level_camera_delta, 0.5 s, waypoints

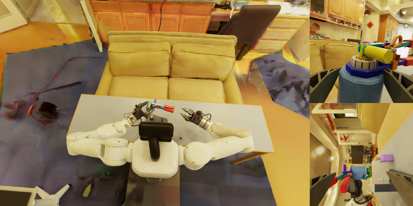R 213 1124 544, -83 1 55, 1 100 0, 83. L -35 1093 588, 77 -6 63, 63 -10 -77, 63. Camera 1500, 0 87 49, 100 0 0

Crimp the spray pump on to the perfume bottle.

R500500500500500500501 L507506470500499500458
